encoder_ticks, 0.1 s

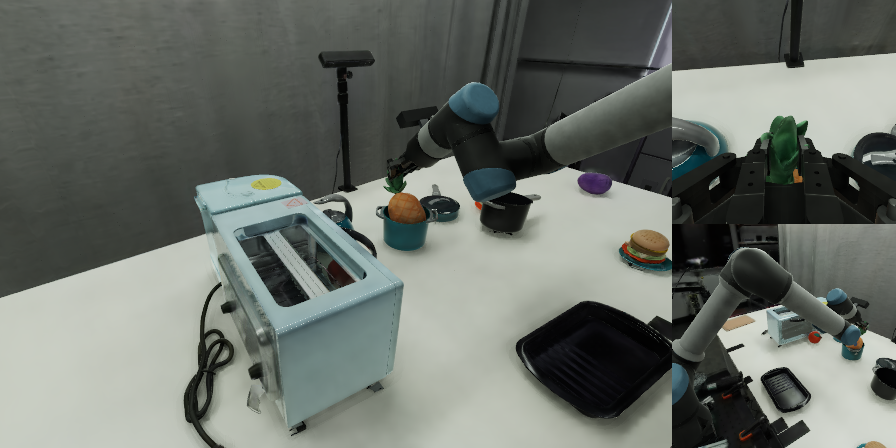R joints -191 -45 83 -174 -87 -3, 867 -25 167, 71 -9 -70, -13 -99 0, 20. Camera 280 555 508, 71 -48 -51, -57 -82 -2
-129,1540,2995,67,1056,2018,20

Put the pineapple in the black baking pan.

-129,1520,2988,87,1056,2018,0
